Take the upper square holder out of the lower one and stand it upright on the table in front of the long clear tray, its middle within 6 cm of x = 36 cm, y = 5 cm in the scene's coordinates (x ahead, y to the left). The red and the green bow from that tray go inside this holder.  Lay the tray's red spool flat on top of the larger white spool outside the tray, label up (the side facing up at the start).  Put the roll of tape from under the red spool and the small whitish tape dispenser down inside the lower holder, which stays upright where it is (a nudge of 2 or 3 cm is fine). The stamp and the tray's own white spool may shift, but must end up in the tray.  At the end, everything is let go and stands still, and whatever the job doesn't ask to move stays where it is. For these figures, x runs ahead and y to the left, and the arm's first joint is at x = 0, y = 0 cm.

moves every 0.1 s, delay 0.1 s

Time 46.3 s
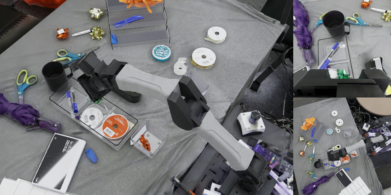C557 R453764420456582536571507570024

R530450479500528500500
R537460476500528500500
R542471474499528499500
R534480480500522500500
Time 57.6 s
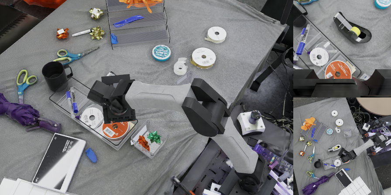C557 R477766398490589544599503516054

R500505500
R500504500
R500502499
hold
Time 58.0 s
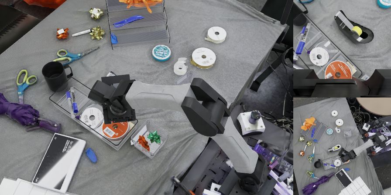C557 R476767398489589543598504517054

hold
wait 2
R502503500
R503507500
R503509500500501499500
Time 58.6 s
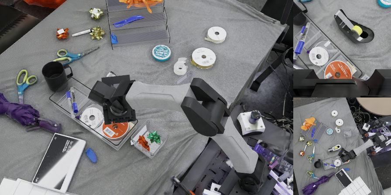C557 R477768398489590543598503518054

R502509501500501499500
R501508502500501499500
R501509502
R502507502500501499500
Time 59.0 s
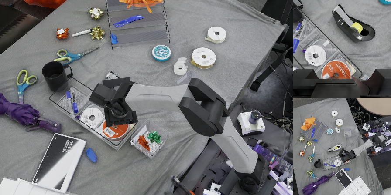C557 R478771397491590542598502517054

R502507502500501498500
R502506502
R501505501
R501504501500500499500
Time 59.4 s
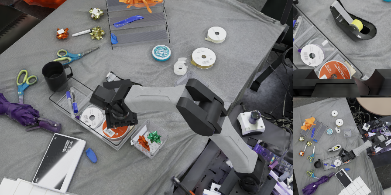C557 R479774397493591542598500517054

R501505501
R501504501
R501503501
R501502501
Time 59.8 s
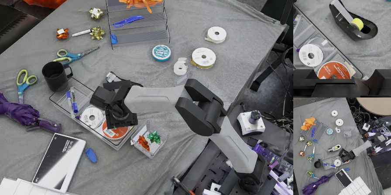C557 R479775397493591542598500517054

R501501502
hold
hold
hold
hold
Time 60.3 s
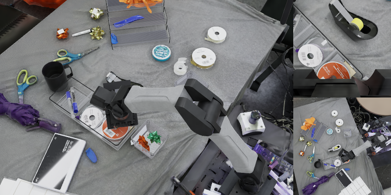C557 R479775397493591541598499517054

hold
R500500500500501499495
R500500500500501499495
R500499500500501499490
R500498500500500499490
R500497500500500499495
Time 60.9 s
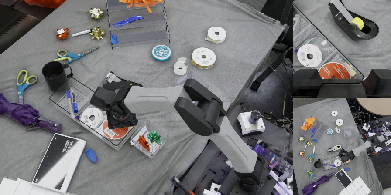C557 R479776398493591541598499517045

R501497500500500499490
R501497500500500499495
R501497500500500500495
R501498500500500500495
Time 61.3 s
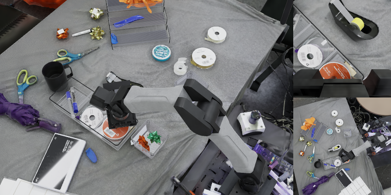C557 R479776398494591541598499517043

R501498500500500500505
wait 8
R500487500
R500475500
R500459500
R499447500
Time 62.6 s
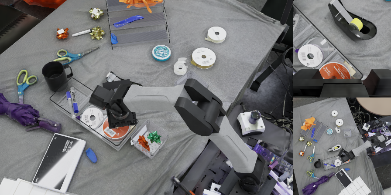C557 R479773397496591541598497517043

R506439510501501502500
R514432520502502503500
R522446530502503504500
R528462535502503504500
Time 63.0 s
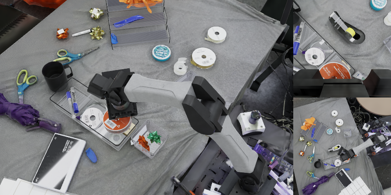C557 R482760401498592540599496515043

R529479534501502503500
R520489522
R518494519500498503500
R517493521500498504500
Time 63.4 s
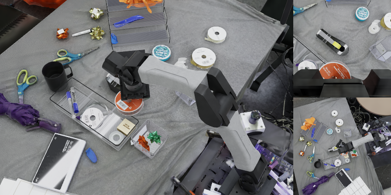C557 R493755413502591541599494509043

R518490528501499506500
R510487526503499508500
R512487530504499508500
R511487530504499508500
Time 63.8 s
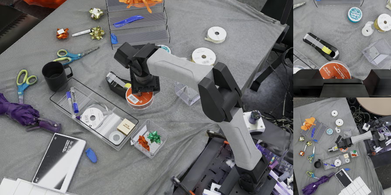C557 R501756419505592538599492507043

R513488534504499508500
R508488528504499508500
R509488531505499508500
R509488533505499508500
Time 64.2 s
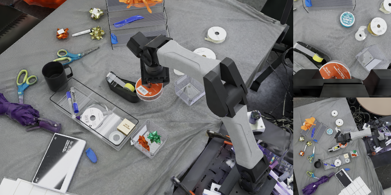C557 R510756429506593537600492504043

R511488538505499508500
R506488534506499508500
R507489538506499508500
R507493538505498507500
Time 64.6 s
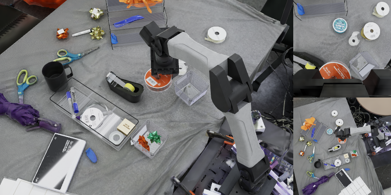C557 R518754437506592538600493501043

R511495542505499506500
R507500535504498505500
R511505534502499504500
R512507534501499503500
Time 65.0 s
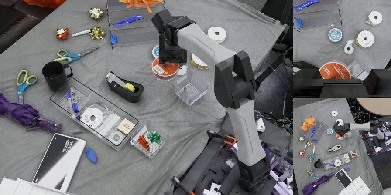C557 R524751446504591540600496499043

R515506538502499503500
R513505529501499503500
R517507526
R519508526500499502500
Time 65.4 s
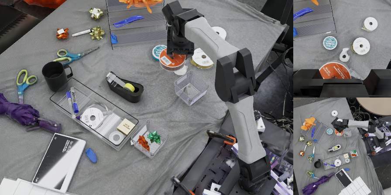C557 R532751457505591542600497496043

R521510530
R517510525
R520511523500499502500
R522512522
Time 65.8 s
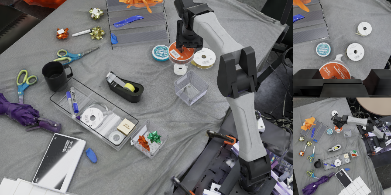C557 R541752466506591542600496493043

R524514525500498503500
R519513522501498503500
R522514521502499503500
R523515521503498503500
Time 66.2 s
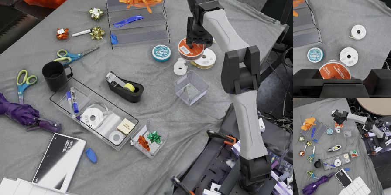C557 R551755471507591541600496491043

R526517526504498503500
R517516524504498503500
R520520526505498503500
R519518529507498503500
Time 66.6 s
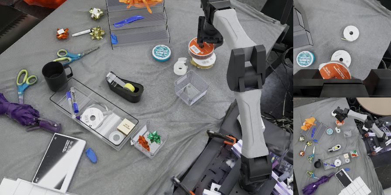C557 R560757474508591540599496490043

R516514530508497503500
R510521527507497503500
R504526523505497503500
R498527520504497503500
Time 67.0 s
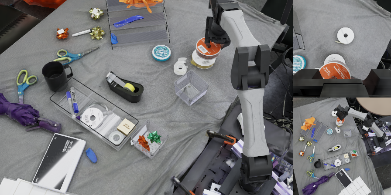C557 R569762478508591541599496489043

R494522517504497503500
R493520516504497503500
R494517515504498503500
R494517515504498503500
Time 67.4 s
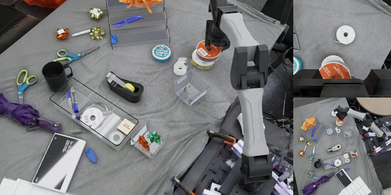C557 R569767479507592539599497489043

R494518514503498503500
R494517514503498502500
R494515514504498502500
R495513514504498502500
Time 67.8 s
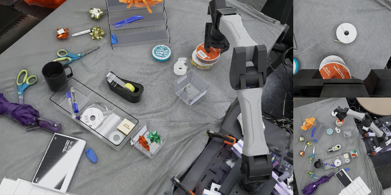C557 R569771479507592538599496490043

R495511515504499503500
R495510515505499503500
R494509514505499503500
R495507512504499503500
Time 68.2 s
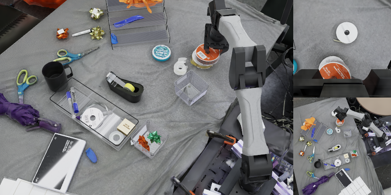C557 R569773480507592537599496490043

R495507512504499503500
R495506512504499503500
R495505512504499502500
R496503510504499501500
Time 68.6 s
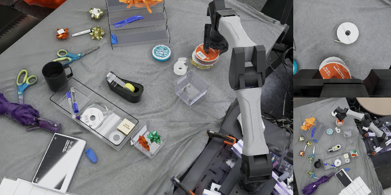C557 R569774480506592538599497490043

R498499508503499501500
R498497505
R499498502
hold
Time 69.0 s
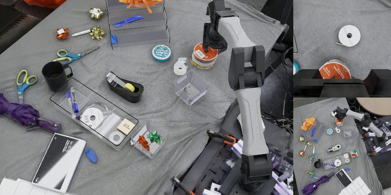C557 R568775483505591541600499491043

hold
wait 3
R500500499500500500514
R500500498500500500508
R500500499500500500505
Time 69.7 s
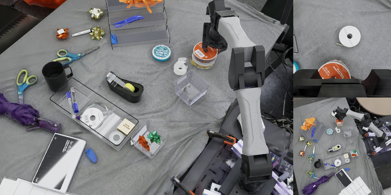C557 R568774483504591541600499491051

R500500499500500500494
hold
hold
hold
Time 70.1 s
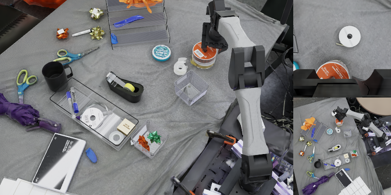C557 R568774483504591541600499491051

R500501498
hold
R500498499
R500495501
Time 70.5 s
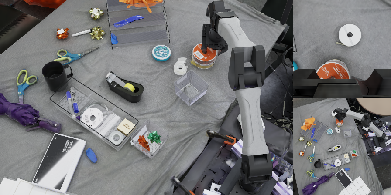C557 R568776482504591540600499491051

R500495502
R500495502
R500495502
R500495502
R500495502
R500495501
R500495501
R500495501
R500495501
R500495501
R500495501
R500495501
R500496501
R500497501
hold
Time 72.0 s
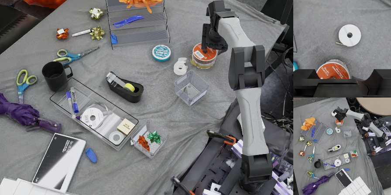C557 R568775483504591541600499491051

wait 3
R500488500501500500500
R500476500503500500500
R495461497504499500500
R491451492504498500500
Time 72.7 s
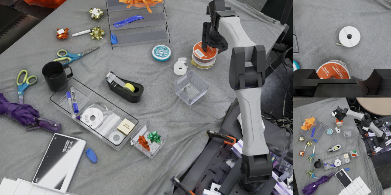C557 R568774483504591542600499491051

R479461481500495500500
R472479471494493499500
R461498461489491498500
R466514463487492498500
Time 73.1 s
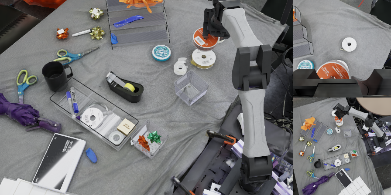C557 R564754483502586551600502494051

R467517460487492498500
R470512460490492498500
R467504460493491498500
R473498470496493499500
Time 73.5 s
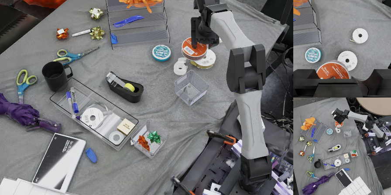C557 R553757473499590543600500503051

R468497474499492500481
R467501473499491500481
R465505468498490500489
R470506476498492500490
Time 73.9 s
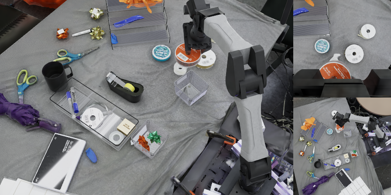C557 R546754465496591542600500510042

R468506476499491500490
R468506475500491500490
R466507469500490500490
R471506475500491500490
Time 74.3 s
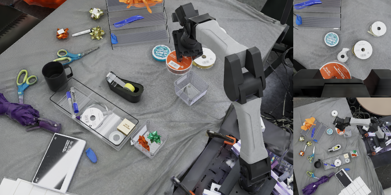C557 R536754455492591540598500520042

R470505476500491500490
R470506475500491500490
R468508470500490500490
R472508473499491500490
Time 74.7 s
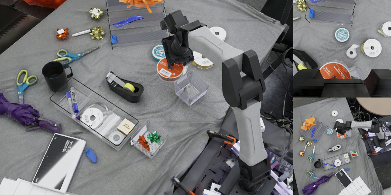C557 R527754447488591540596500530042

R470507473499491500490
R470507473500491500490
R468508468499490500490
R473508472499491499490
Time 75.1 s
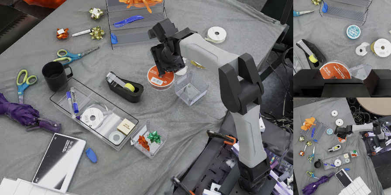C557 R518754439483591539592500539042

R472508472499491500490
R472508472499491500490
R470509468499491500490
R473508472499492500490
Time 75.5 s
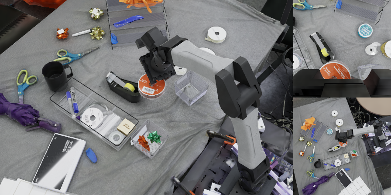C557 R509755430479591537587500549042

R472508470499492500490
R473508470499492499490
R470508467499491499490
R475508471499493499490
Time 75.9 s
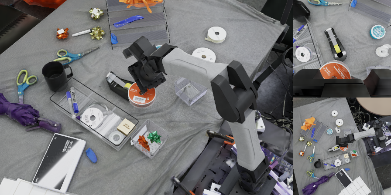C557 R500755421475590534582501558042

R474509471499493499490
R474509472499493499490
R470509469499493499490
R473509474499494499490
